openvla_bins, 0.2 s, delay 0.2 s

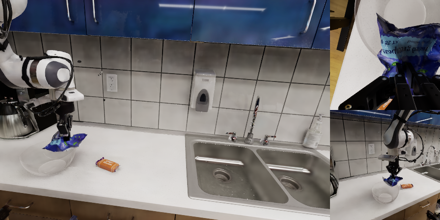R -416 118 685, -6 97 25, -29 -26 92, 11. Camera 499, 6 -95 -31

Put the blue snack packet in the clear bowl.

118 130 122 127 129 128 0
